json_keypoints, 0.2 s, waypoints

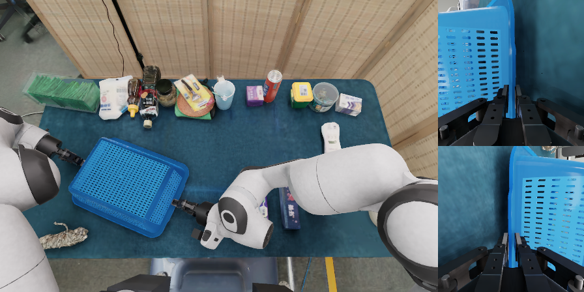R 337 127 32, 27 84 -47, 16 44 88, 9. L 451 473 35, -28 -83 -48, 14 46 -88, 8. Camera 226 -19 850, 38 2 -93, 6 -100 0
{"right": {"points": [304.6, 26.2, 88.6, 334.5, 120.7, 19.5, 339.0, 133.4, 44.6]}, "left": {"points": [485.4, 572.9, 92.1, 453.4, 479.6, 22.4, 449.2, 466.7, 47.3]}}

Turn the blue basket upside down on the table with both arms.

{"right": {"points": [305.3, 27.5, 90.9, 336.2, 124.3, 26.3, 339.1, 133.1, 44.0]}, "left": {"points": [483.6, 571.5, 93.0, 450.8, 476.0, 27.3, 448.0, 466.9, 45.0]}}
